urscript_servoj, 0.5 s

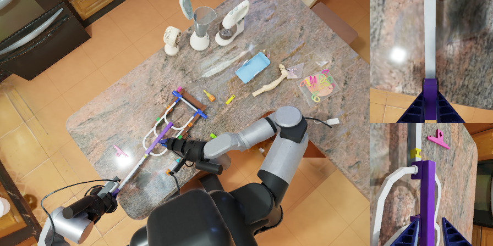R joints -63 -73 81 -148 -8 44 -97, 315 -11 98, 45 68 -58, 54 31 78, 28. L joints 9 76 14 -146 82 87 105, 210 271 65, 9 -23 -97, -90 -44 2, 14. Camera 223 -84 960, 15 -7 -99, -43 -90 0
servoj([-1.1033, -1.2656, 1.4166, -2.5761, -0.1441, 0.7734, -1.6895]) # right
rq_move(185) # right
servoj([0.1612, 1.3187, 0.2527, -2.5425, 1.4390, 1.5113, 1.8387]) # left
rq_move(221) # left

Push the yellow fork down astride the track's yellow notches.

servoj([-1.1900, -1.3122, 1.3064, -2.5968, -0.4385, 0.9175, -1.4647]) # right
rq_move(186) # right
rq_move(255) # left
